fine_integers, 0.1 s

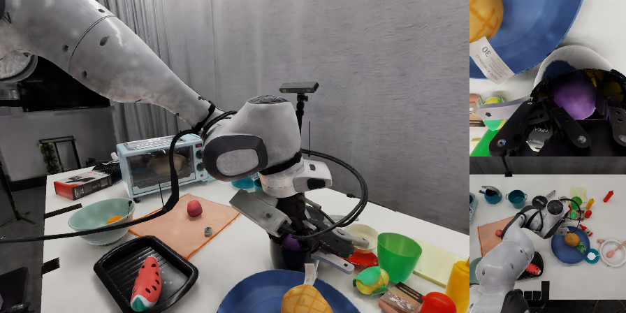R 721 -213 52, 24 -1 -97, 7 100 0, 56. Camera 352 -493 408, 57 77 -29, 79 -61 -5
72086,-21279,5243,992,29020,-54,5582

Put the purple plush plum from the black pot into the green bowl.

70503,-21283,6380,958,29423,-179,1566
